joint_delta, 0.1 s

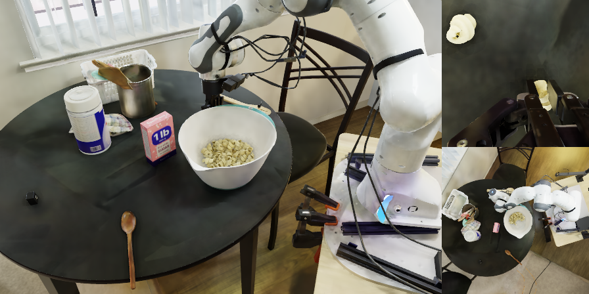R joints -25 45 -1 -99 14 133 -29, 568 -234 27, -9 21 -97, 11 97 20, 18. Camera 185 801 839, 25 -72 -64, -95 -32 0

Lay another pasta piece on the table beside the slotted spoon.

R499510504513505498501501
